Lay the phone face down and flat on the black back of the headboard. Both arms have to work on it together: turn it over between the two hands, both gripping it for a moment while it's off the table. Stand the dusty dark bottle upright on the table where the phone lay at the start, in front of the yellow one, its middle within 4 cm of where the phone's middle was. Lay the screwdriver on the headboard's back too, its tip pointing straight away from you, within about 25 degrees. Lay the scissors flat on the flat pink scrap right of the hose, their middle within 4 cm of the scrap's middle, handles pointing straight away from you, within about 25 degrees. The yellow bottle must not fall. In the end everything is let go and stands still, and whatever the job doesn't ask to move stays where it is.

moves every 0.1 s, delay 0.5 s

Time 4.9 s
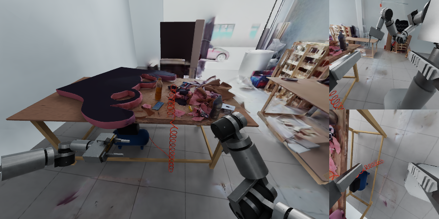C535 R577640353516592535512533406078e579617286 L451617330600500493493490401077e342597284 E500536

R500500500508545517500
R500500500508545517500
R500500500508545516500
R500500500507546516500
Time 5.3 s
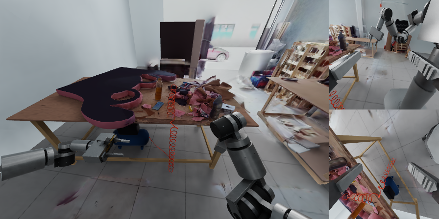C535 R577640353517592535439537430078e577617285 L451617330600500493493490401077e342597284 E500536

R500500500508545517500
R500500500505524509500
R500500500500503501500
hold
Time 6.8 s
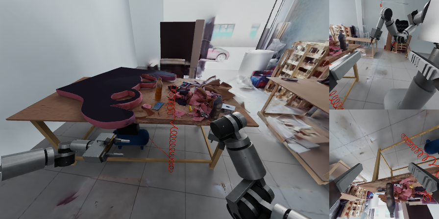C535 R576640353516592535410500543078e576618286 L451617331600500493493490401077e342597285 E500536

B519509500
B518509500
B518509500
B518508500
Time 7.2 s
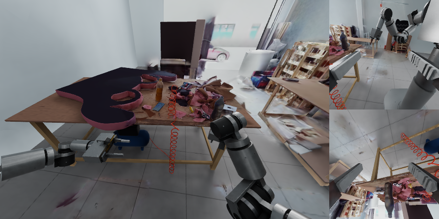C535 R578640353516592534410500544078e577617285 L452616331600500492492490401077e343597286 E500536

B518508501
B519508501
B519509500
B519509500
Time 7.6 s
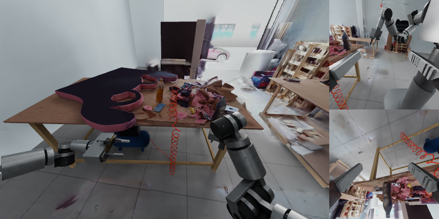C535 R582636354516592534410500544078e581613286 L456613333600500492492490401077e347593288 E500536

B519509500
B518509500
B518509500
B518509500
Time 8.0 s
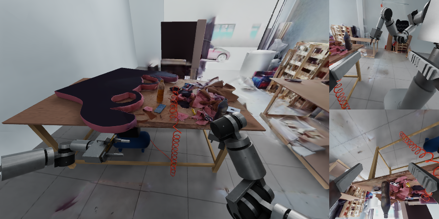C535 R582637359516592535409500542078e582614291 L456614336600500494494490401077e348594289 E500536

B518509501
B519509500
B519509500
B519509500
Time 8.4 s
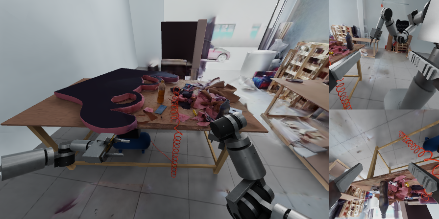C536 R578639355516592535409500542078e578616287 L452616331600500494494490401077e344596284 E500536

B518509500
B518509500
B518508500
B518508501
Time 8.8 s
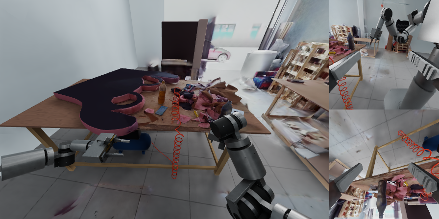C535 R575637359516592535409500542078e576615291 L450614336600500494494490401077e341594289 E500536

B519508501
B519509500
B519509500
B519509500
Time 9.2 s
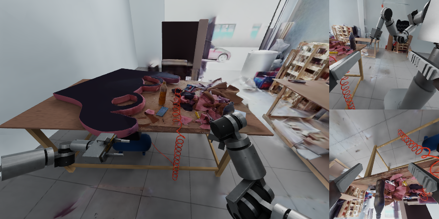C536 R579638355516592535409500542078e580615287 L454614331600500494494490401077e346595285 E500536

B518509500
B518509500
B518509500
B518509500
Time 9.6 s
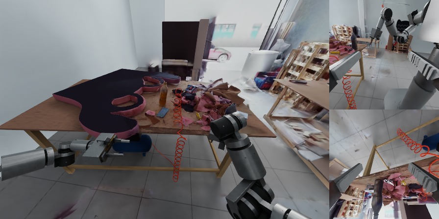C535 R579639357516592535409500542078e580616289 L454615333600500494494490401077e345595287 E500536

B519509500
B519509500
B519509501
B518509501
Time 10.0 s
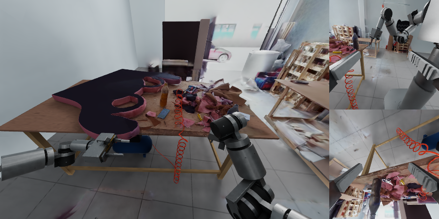C535 R581640356516592535409500542078e582617288 L456616332600500494494490401077e347596286 E500536

B518509500
B518508500
B518508500
B519508500
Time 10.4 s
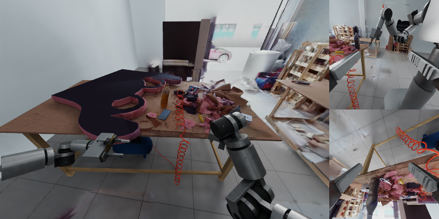C536 R580637355516592535410500543078e580614287 L455613332600500493493490401077e346594286 E500536

B519509500
B519509501
B519509500
B518509500
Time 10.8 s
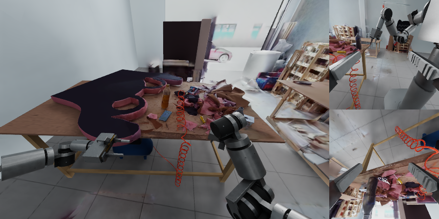C535 R580641355516592534410500543078e579618287 L454617332600500493493490401078e345598287 E500536

B518509500
B518509501
B518509500
B519509500
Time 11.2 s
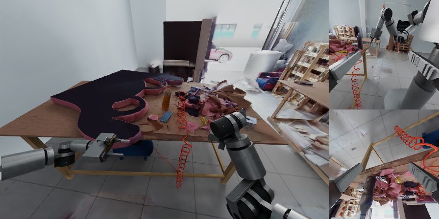C535 R581638356516592534410500543078e581615288 L455615334600500493493490401078e346595289 E500536

B519509500
B519509501
B519509501
B518509500
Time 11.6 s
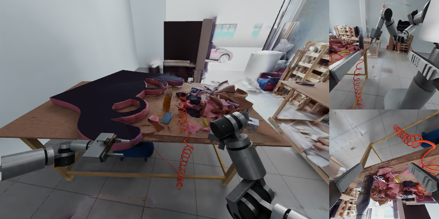C535 R578637356516592534410500543078e579615288 L453614333600500493493490401078e344594287 E500536

B518509500
B518509500
B518508500
B519508500
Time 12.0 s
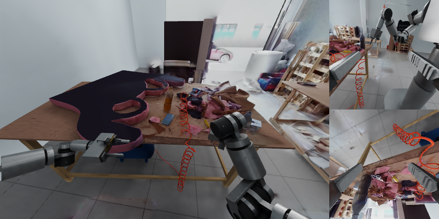C536 R582640354516592534410500543078e582617286 L456616331600500493493490401078e348597286 E500536

B519508500
B519509501
B519509501
B518509500
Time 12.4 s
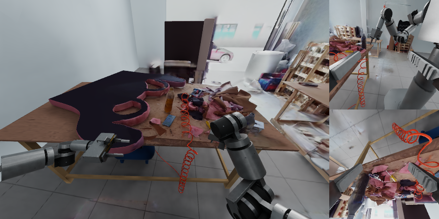C535 R579637354516592534410500543078e578614287 L453613332600500493493490401078e344594287 E500536

B518509500
B518509500
B518509500
B519509500
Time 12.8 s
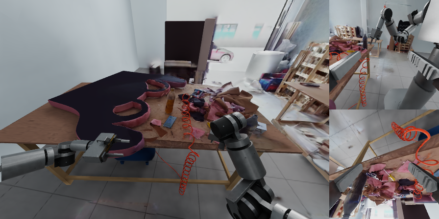C536 R578640355516592535409500542078e579617287 L453616331600500495495490401078e345597283 E500536

B519509500
B519509501
B519509501
B518509500
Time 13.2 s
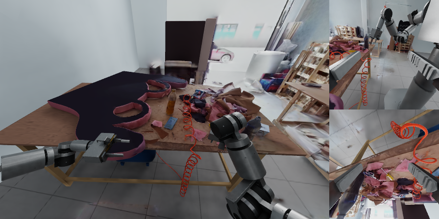C535 R580638357516592535410500543078e580615289 L454615334600500493493490401078e346595288 E500536

B518509500
B518509500
B518508500
B519508501
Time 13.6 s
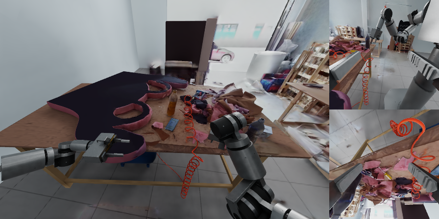C536 R580640354516592534410500543078e580617286 L454616331600500493493490401078e346597286 E500536

B519508501
B519509500
B519509500
B518509500
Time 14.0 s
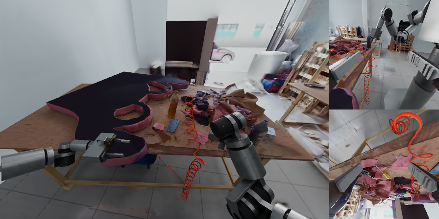C535 R581639355516592534410500543078e580616287 L455615333600500493493490401078e346596287 E500536

B518509500
B518509500
B518509500
B519509500
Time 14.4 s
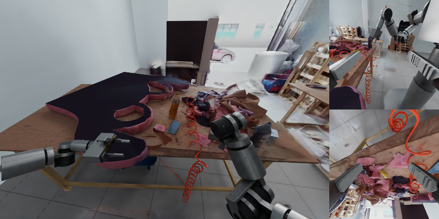C535 R582639354516592535410500543078e583616286 L457616331600500493493490401078e348596285 E500536

B519509501
B519509501
B519509500
B518509500
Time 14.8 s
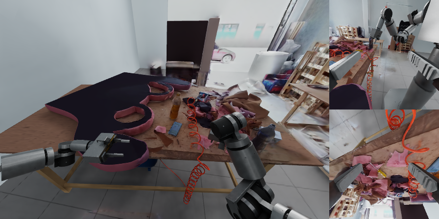C535 R580638357516592535409500541078e581615289 L454614333600500495495490401078e346595285 E500536

B518509501
B518509500
B518508500
B519508500
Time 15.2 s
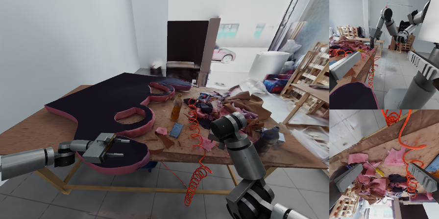C535 R578638356516592534410500544078e578615288 L452615334600500492492490401078e344595289 E500536

B519508501
B519509501
B519509500
B518509500
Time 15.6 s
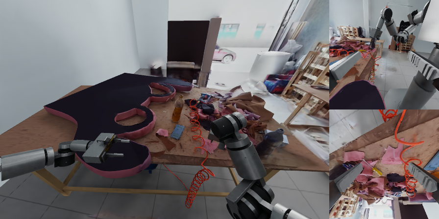C535 R578641359516592535410500543078e578618291 L452618336600500493493490401078e344598290 E500536

B518509500
B518509500
B519509500
B519509501
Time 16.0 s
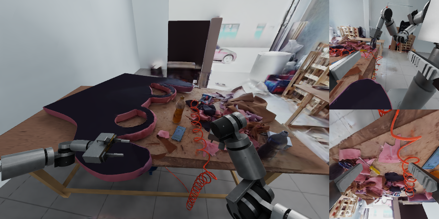C535 R580638353516592534410500543078e579615285 L454614331600500493493490401078e345595286 E500536

B519509501
B519509500
B518509500
B518509500
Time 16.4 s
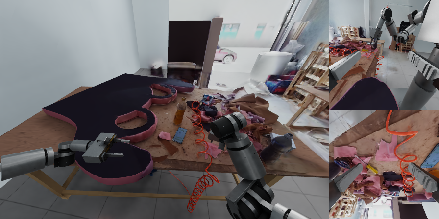C535 R580642358516592534410500543078e580619290 L454618336600500493493490401078e346598290 E500536

B518509501
B518509500
B519509500
B519509501
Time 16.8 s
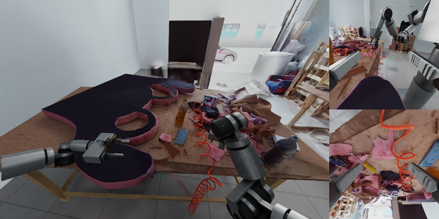C536 R578640356516592534410500543078e578617288 L452616333600500493493490401078e344597288 E500536

B519508501
B519508500
B518508500
B518509500
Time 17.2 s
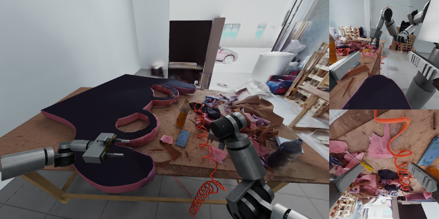C536 R580640355516592534410500543078e580617287 L454616332600500493493490401078e346596286 E500536

B518509500
B518509500
B519509501
B519509501
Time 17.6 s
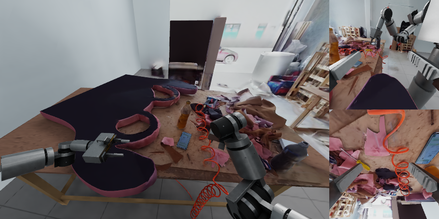C535 R579636357516592534410500543078e579614289 L454613335600500493493490401078e345593289 E500536

B519509500
B519509500
B518509500
B518509500
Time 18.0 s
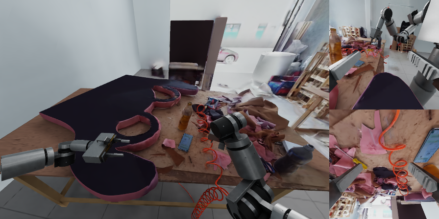C535 R580637358516592534410500544078e580614290 L454614336600500492492490401078e346594290 E500536

B518509500
B518509500
B519509501
B519508501
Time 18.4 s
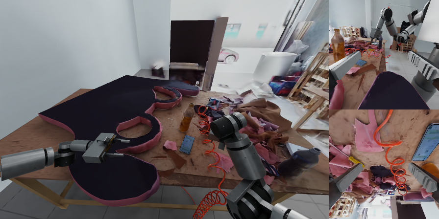C535 R579635353516592535409500542078e579612285 L453611329600500494494490401078e345591282 E500536

B519508500
B519508500
B518509501
B518509500
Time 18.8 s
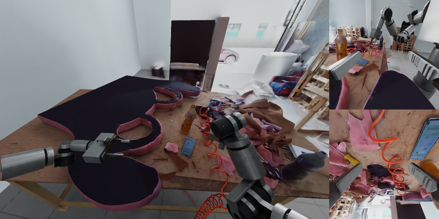C535 R577639357516592534410500544078e576616289 L451615335600500492492490401078e342596291 E500536

B518509500
B518509500
B519509500
B519509500
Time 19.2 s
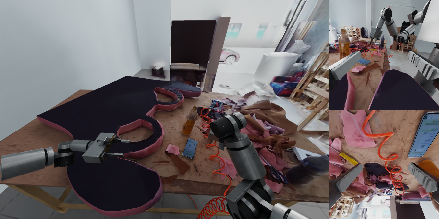C536 R585643354516592535410500543078e585620286 L459620331600500493493490401078e351600284 E500536

B519509500
B519509501
B518509501
B518509500
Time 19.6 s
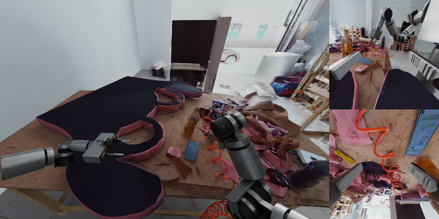C535 R580638355516592534410500544078e580615287 L454615333600500492492490401078e345595288 E500536

B518509500
B518508500
B519508500
B519508501
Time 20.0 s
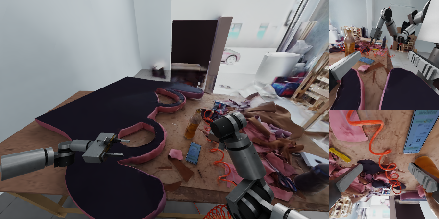C536 R580640355517592534410500544078e579618287 L454617334600500492492490401078e345597290 E500536

B514507500
B509505500
B505503500
hold
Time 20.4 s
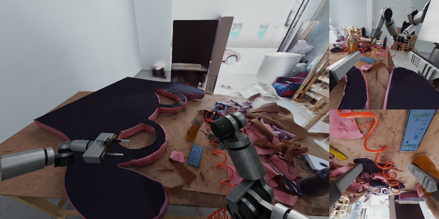C535 R582640356516592535410500543078e582617288 L456617333600500493493490401078e348597287 E500536

hold
hold
hold
R498499503501500500500e502500500
